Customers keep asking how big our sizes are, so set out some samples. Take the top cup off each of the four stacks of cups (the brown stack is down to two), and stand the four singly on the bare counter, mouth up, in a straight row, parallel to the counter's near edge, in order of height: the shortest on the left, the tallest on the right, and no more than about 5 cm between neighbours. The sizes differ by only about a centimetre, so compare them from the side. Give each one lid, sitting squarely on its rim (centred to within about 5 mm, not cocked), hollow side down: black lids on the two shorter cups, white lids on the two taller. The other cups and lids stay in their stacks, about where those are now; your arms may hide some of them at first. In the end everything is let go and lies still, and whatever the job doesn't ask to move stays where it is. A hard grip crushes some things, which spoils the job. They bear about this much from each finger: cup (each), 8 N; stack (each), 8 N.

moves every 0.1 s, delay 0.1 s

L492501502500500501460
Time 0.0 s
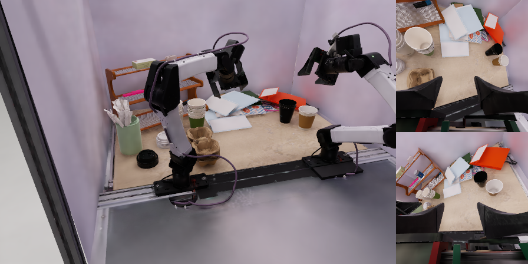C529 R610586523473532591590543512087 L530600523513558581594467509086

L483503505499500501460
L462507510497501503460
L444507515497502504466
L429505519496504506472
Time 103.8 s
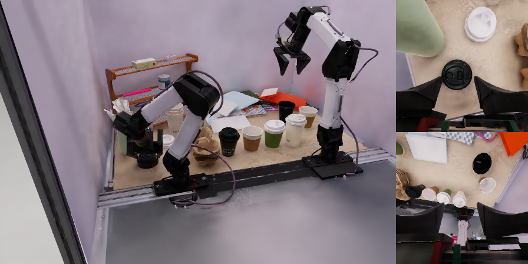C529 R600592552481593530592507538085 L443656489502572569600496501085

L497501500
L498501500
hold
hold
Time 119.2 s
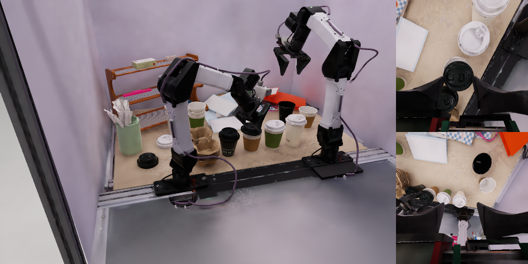C529 R600592552481593530592507538085 L555632508553575539561498421075

L506506509502496498500
L505506508501496499500
L504505508501497499500
L504503508501497499500
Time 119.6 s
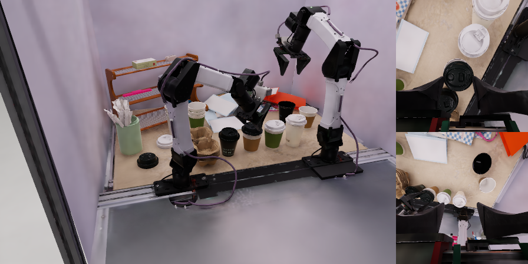C529 R600592552481593530592507538085 L555633508553575540561498421075

L504502508501497499500
L504503507501497499500
L504503507501497499500
L503502507501497499500
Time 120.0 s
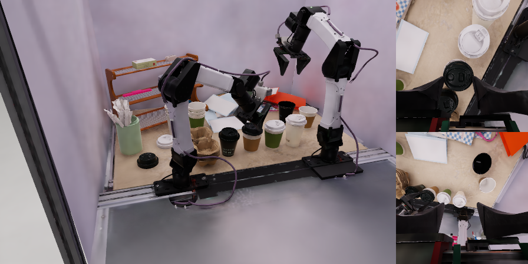C529 R600592552481593530592507538085 L556634508554574540562498421075

L502501505501497499500
L501499503
L500499502
hold
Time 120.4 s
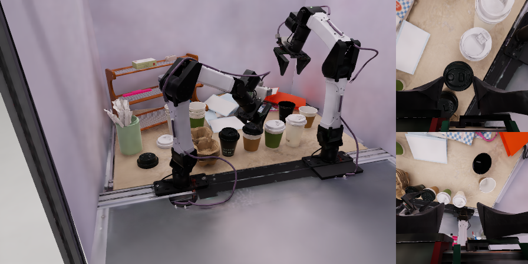C529 R600592552481593530592507538085 L557634510553573542564498423075

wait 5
L499501498
L499501498
L499501498
hold
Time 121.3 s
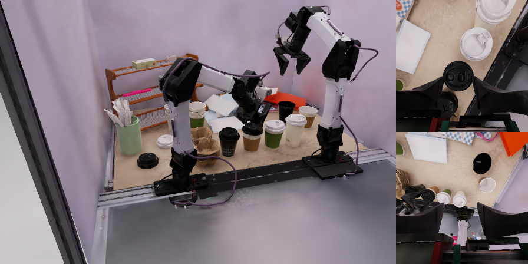C529 R600592552481593530592507538085 L556634510553574542564498423075

hold
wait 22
L500499500500500500514
L500499501500500500511
L500499500500500500509
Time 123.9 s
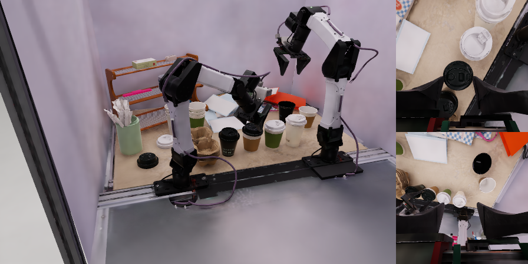C529 R600592552481593530592507538085 L556634509553573542564498423085

L500500500
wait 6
L500501501
L500502501
L500503501
L500504500
L500504500
L500504501
L501502501
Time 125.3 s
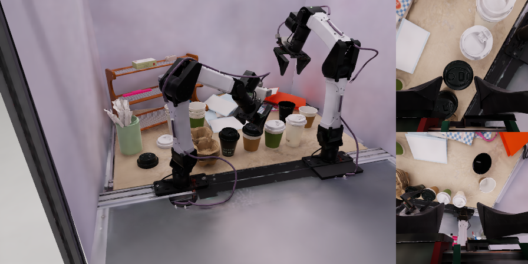C529 R600592552481593530592507538085 L556635509553574542564498423085

L501502502
L501502502
L501501501
hold
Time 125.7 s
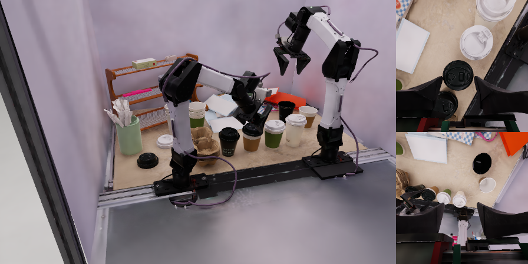C529 R600592552481593530592507538085 L556635509553573542564498423085

hold
hold
hold
L499502500500500501495
L499502500500500501495
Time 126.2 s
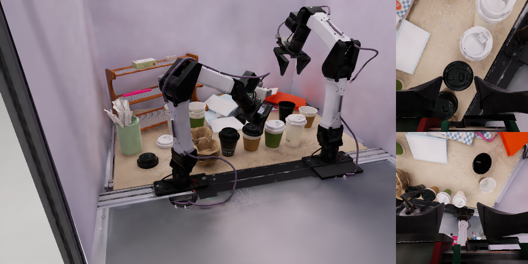C529 R600592552481593530592507538085 L557635510553573543564498423084

L499501500500500501495
L500501500500500501495
L500501500500500501495
L499501500500500501495
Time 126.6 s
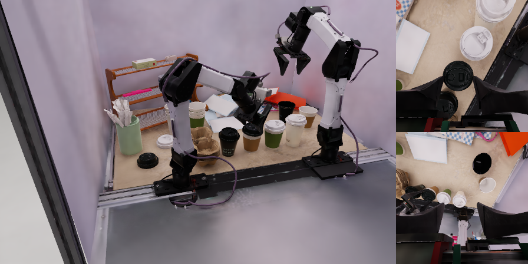C529 R600592552481593530592507538085 L556635510553573543564498423077

L500501500500500501495
L500501500500500501495
L500501500500500501495
L500501500500501500508
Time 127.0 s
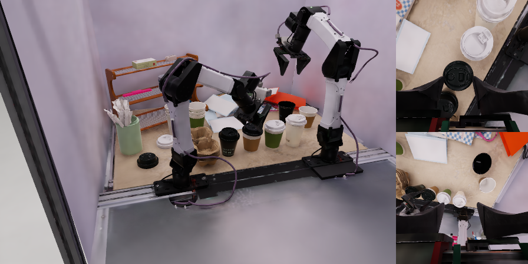C529 R600592552481593530592507538085 L556635510553573543564499423075

L500500500
L500499500
L501498500
L501498501
L501498501
L501498501
L501498501
L501498501
L501498501
L501498501
L501498501
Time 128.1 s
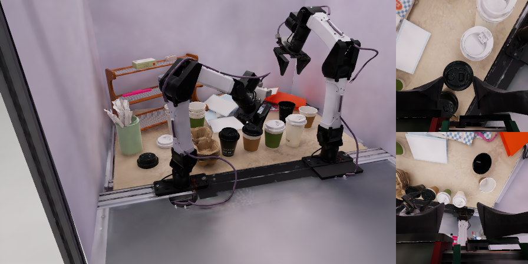C529 R600592552481593530592507538085 L556635510553573543564499423075

L501498501
L501498500
hold
hold
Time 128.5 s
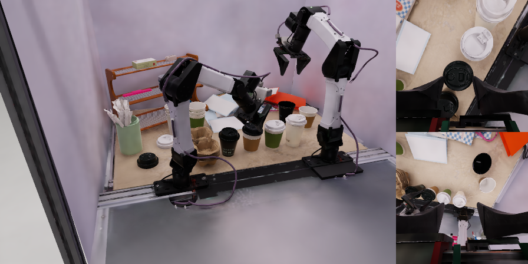C529 R600592552481593530592507538085 L557635510553573543563499423075

hold
hold
hold
L501499500
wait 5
L501500500500499500514
L501500500500499500511
L500500500500499500509
hold
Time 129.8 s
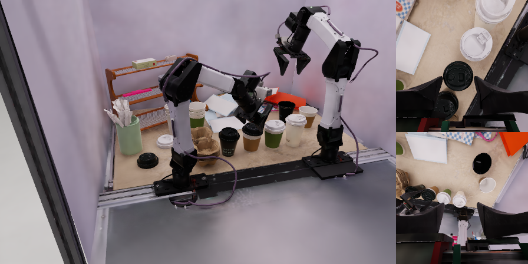C529 R600592552481593530592507538085 L557634510553573543563499423085

hold
hold
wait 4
L500499500
L500496500
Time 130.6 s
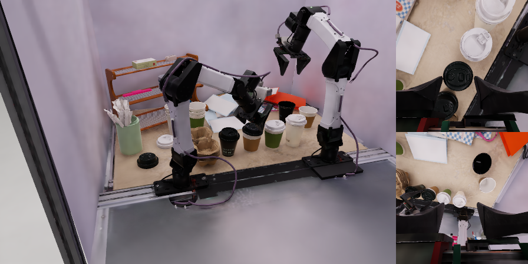C529 R600592552481593530592507538085 L557634510553573543564498423085

L500489500
L500481500
L496470501499498501500
L491462501499495502500
L469454505498488503500
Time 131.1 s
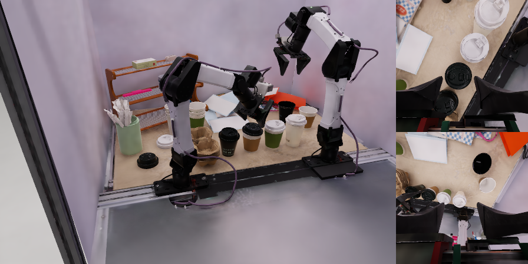C529 R600592552481593530592507538085 L558627511553573543565498424085

L447451509497483504500
L424454512495477505500
L409454515495472506500
L406458513494471506500
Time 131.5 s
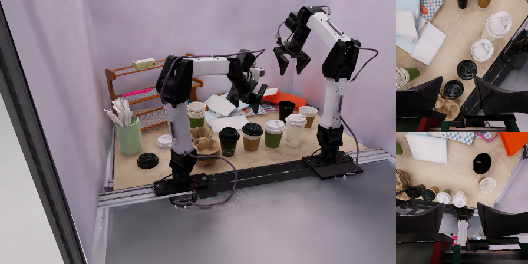C529 R600592552481593530592507538085 L543612517543575551578498438085

L407463510492471506500
L408467508491472505500
L408468506490473505500
L418472503491478504500
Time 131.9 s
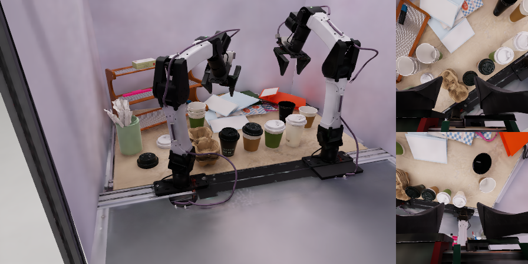C529 R600592552481593530592507538085 L515598525523577559594498466085

L429478502490483503500
L450491498490491503500
L465498495490496503500
L483503492492501502500
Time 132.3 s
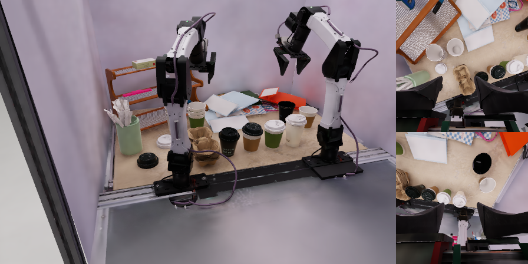C529 R600592552481593530592507538085 L495590529509580559599499487085

L494503491495503501500
L499503493497504501500
L499502495498504501500
L498502496498503500500
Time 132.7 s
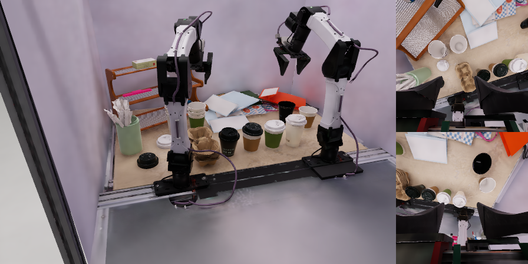C529 R600592552481593530592507538085 L494590528508582556599499487085

L499501496498503500500
L499501497
L499500498
hold
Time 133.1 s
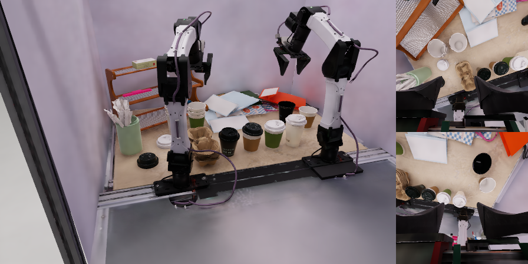C529 R600592552481593530592507538085 L494591527510583554599499484085

hold
hold
hold
hold
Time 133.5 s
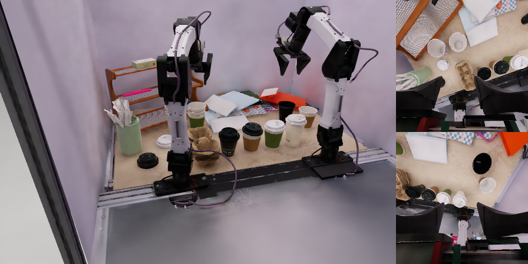C529 R600592552481593530592507538085 L493590527510583554599499484085

hold
hold
hold
hold
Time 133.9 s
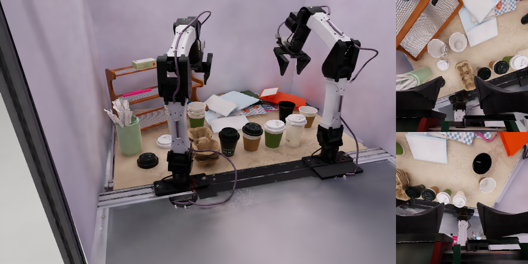C529 R600592552481593530592507538085 L493590527510583554599499484085

hold
hold
hold
hold
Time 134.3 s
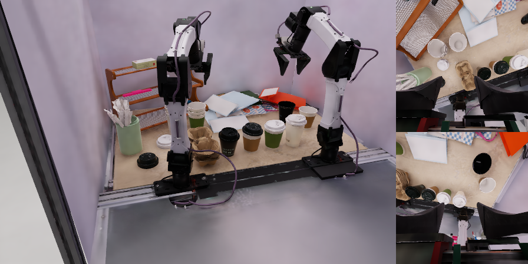C529 R600592552481593530592507538085 L493590527510583554599499484085

hold
hold
hold
hold
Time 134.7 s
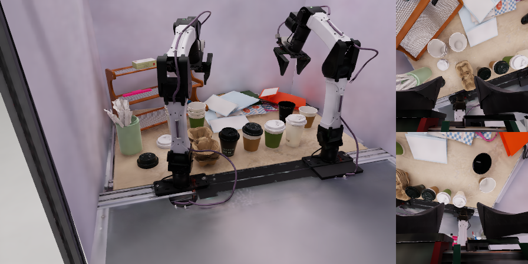C529 R600592552481593530592507538085 L493590527510583554599499484085

done
